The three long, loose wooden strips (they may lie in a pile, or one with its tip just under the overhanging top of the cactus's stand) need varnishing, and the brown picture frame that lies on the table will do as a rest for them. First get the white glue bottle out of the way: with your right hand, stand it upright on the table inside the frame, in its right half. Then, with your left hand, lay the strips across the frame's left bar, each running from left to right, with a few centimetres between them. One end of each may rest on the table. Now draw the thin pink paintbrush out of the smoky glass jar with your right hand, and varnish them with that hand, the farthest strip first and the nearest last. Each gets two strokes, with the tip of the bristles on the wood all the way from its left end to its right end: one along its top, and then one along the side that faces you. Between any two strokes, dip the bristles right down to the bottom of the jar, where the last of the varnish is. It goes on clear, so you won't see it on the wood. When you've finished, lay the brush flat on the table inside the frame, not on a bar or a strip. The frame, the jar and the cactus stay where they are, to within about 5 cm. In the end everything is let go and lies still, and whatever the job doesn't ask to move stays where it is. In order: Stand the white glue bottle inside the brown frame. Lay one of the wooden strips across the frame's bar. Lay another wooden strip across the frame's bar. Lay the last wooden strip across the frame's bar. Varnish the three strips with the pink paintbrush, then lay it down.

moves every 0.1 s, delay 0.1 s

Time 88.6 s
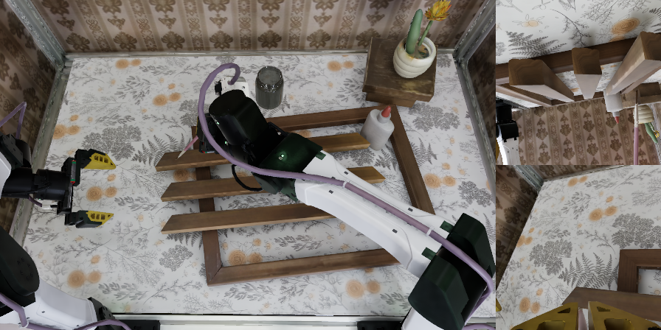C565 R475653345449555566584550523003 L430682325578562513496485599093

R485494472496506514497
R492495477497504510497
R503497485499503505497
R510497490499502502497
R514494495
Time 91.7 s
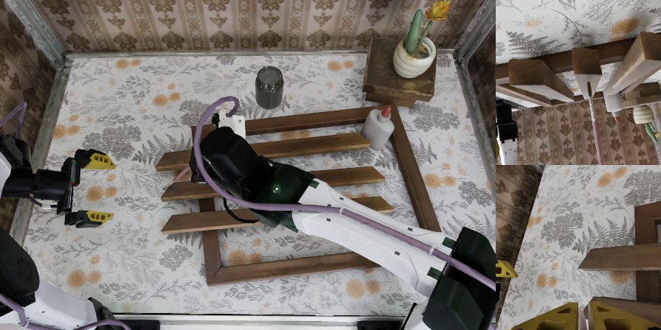C565 R474659333447558561581557516003 L430682325578562513496485599093

R509510502499500498497
R513509502
R521509500499499496497
R528509500498499494497
R535509501498499493497
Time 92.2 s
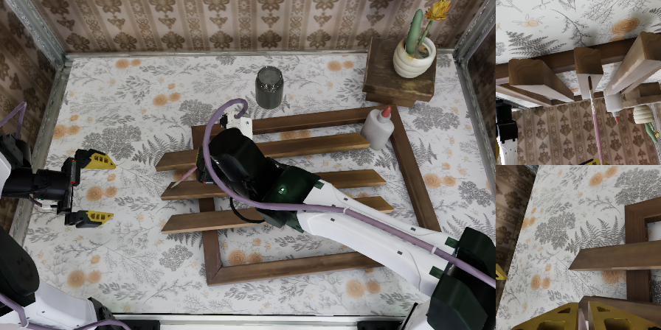C565 R477661335448559562581557514003 L430682325578562513496485599093

R539510499497498492497
R544511497497498491497
R545511496497498490497
R546512495496497490497
R546513495496497490497
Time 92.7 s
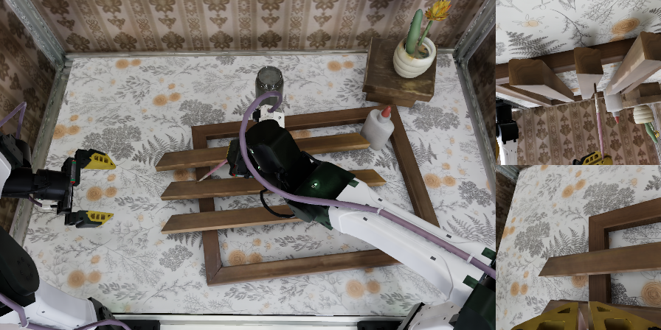C565 R495662338454561564584554509003 L430682325578562513496485599093

R546513494496496490497
R545513493496496490497
R544514492496495490497
R544514492495495490497
R544514492495494490497
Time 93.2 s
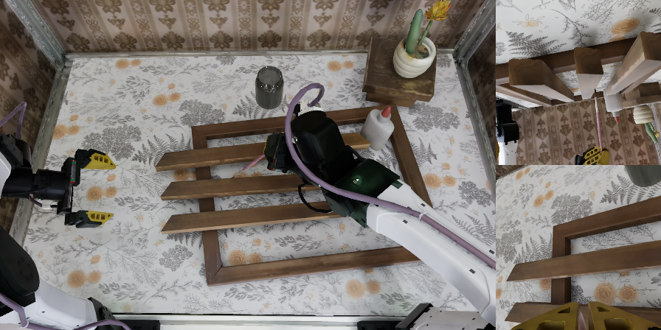C565 R511662340459564565586550505003 L430682325578562513496485599093

R543514491495494490497
R542513490495493490497
R539511489496492491497
R536507488497491493497
R535505488497491494497
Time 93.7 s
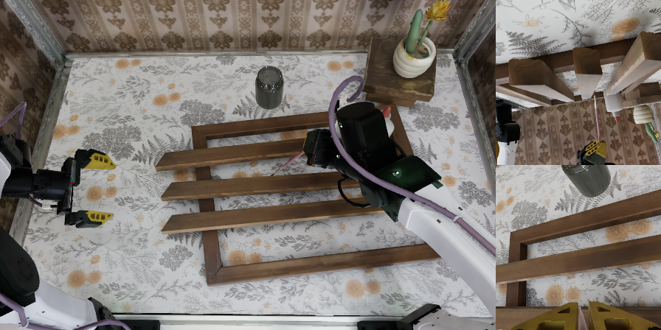C565 R531664342468569565591542501003 L430682325578562513496485599093

R534504489497490495497
R534504490498490495497
R533505490498490495497
R532504491498490496497
R531502491499490496497
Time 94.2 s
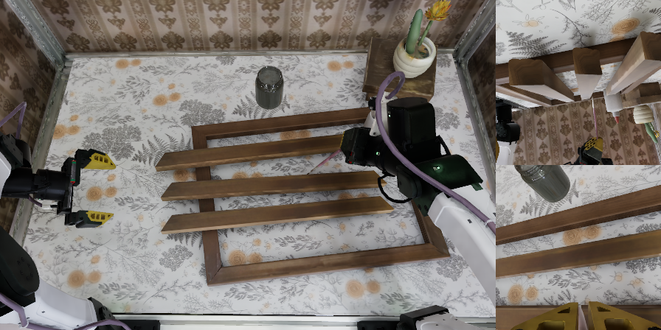C565 R551665344473571565594535501003 L430682325578562513496485599093

R531502492499490496497
R530500492500490496497
R530498494500490497497
R530497495500490497497
R529496497500490497497
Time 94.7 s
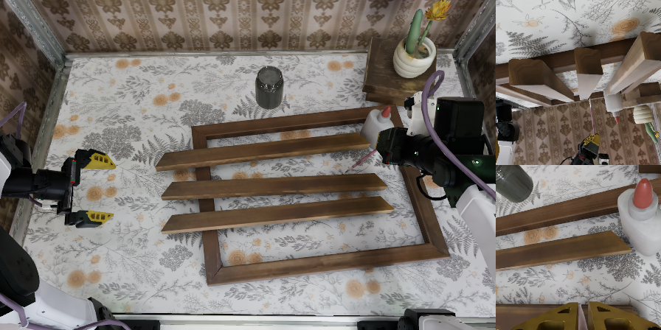C565 R569667344478573564596529500003 L430682325578562513496485599093

R527495500501490498497
R525496502500491498497
R522496503500492499497
R519494503501492500497
R509493502501492501497
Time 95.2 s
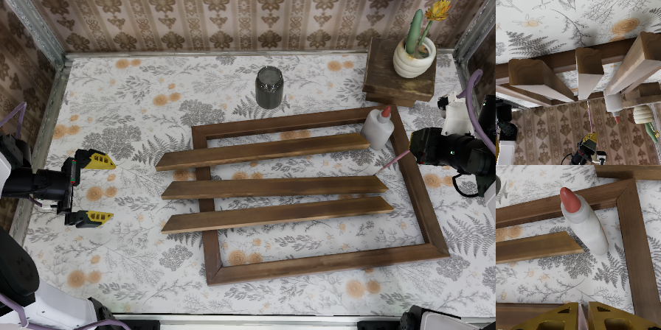C565 R584667344481575563597524500003 L430682325578562513496485599093

R504489500500492502497
R501484499498493503497
R502478500499494503497
R500475500500495503497
R497479501501495503497
